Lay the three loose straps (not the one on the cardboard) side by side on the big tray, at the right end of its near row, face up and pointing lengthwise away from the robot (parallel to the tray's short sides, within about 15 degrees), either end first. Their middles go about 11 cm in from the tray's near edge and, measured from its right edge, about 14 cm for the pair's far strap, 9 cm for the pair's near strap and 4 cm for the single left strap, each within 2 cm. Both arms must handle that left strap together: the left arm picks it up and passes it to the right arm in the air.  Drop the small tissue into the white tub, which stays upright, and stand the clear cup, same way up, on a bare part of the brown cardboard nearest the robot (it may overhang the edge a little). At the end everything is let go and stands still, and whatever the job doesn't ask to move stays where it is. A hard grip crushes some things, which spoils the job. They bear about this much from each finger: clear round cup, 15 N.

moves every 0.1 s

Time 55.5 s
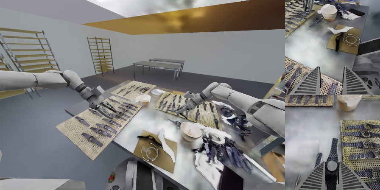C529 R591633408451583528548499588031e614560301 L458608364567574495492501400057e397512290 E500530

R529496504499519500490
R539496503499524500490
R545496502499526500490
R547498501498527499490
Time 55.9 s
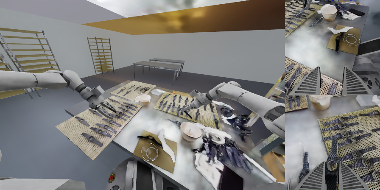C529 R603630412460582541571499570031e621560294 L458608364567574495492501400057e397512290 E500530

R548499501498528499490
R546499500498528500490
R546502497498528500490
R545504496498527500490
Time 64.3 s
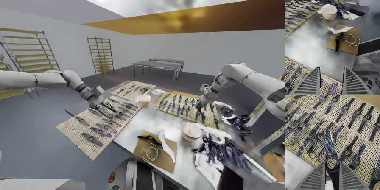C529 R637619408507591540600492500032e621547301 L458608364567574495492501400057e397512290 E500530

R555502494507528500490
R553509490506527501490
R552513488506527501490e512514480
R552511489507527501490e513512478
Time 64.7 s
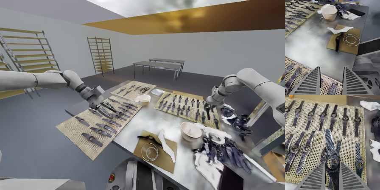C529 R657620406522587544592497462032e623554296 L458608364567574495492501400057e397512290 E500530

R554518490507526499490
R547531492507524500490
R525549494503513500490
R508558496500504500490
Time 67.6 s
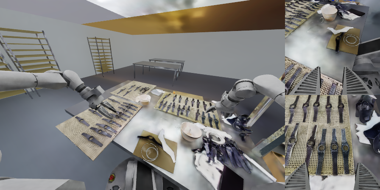C529 R662624390521590539588500453119e631555283 L458608364567574495492501400057e397512290 E500530

hold
R498501500
R498501499
hold
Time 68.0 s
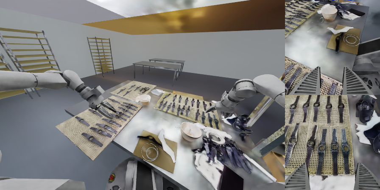C529 R662624390521590539588500453119e631555283 L458608364567574495492501400057e397512290 E500530

hold
hold
hold
hold
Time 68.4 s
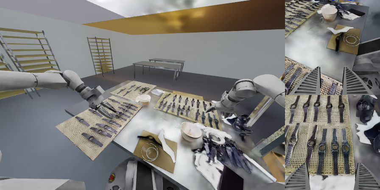C529 R662624390521590539588500453119e631555283 L458608364567574495492501400057e397512290 E500530

hold
hold
hold
hold
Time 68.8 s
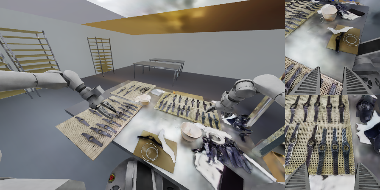C529 R662624390520590539588500453119e631555283 L458608364567574495492501400057e397512290 E500530

done
